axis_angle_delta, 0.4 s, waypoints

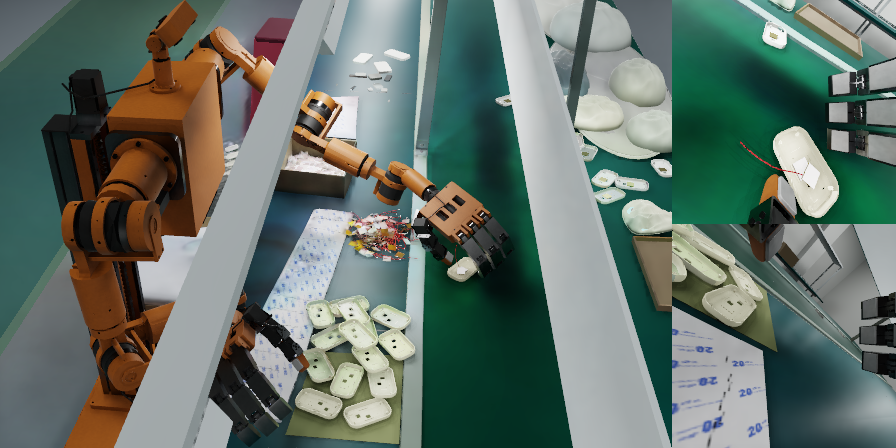R 330 -432 100, 79 -1 -61, 29 89 35, 114, tips -129 -30 147, -226 -162 111, -204 -195 108, -177 -221 95. L 699 122 29, 20 36 -91, 98 -10 17, 73, tips -131 53 134, -165 135 128, -140 163 127, -115 188 115. Camera 548 -1558 1271, -9 82 -56, 99 11 0

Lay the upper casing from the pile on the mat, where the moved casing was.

right rotation: 0.86 0.52 -0.04 0.1; thumb: 0.0 0.0 0.0; index: 0.0 0.0 0.0; middle: 0.0 0.0 0.0; ring: 0.0 0.0 0.0
left position: -0.5 -0.2 2.1; rotation: 0.99 0.15 -0.05 0.2; gripper: 7.1; thumb: 0.0 0.1 -0.1; index: 0.0 0.0 0.0; middle: 0.0 0.0 0.0; ring: 0.0 0.0 0.0
